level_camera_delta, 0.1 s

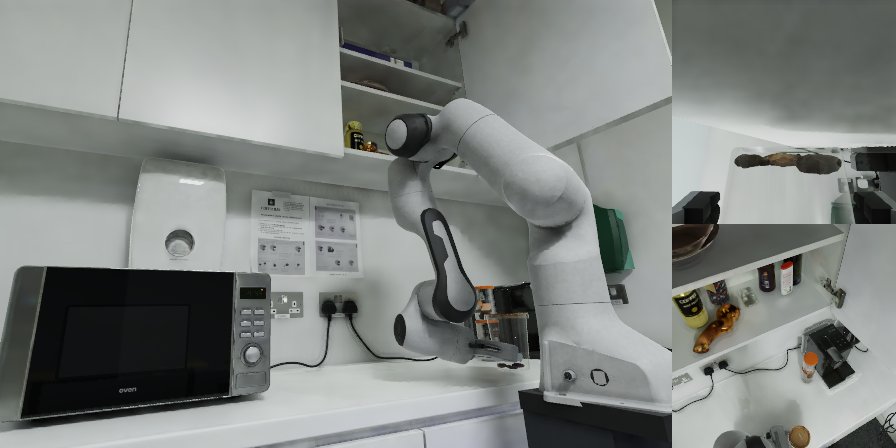R 411 94 967, 93 26 25, -26 0 97, 75. Camera 145, 1 -26 97, 100 4 0

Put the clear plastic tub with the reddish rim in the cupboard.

R500496500500500500495
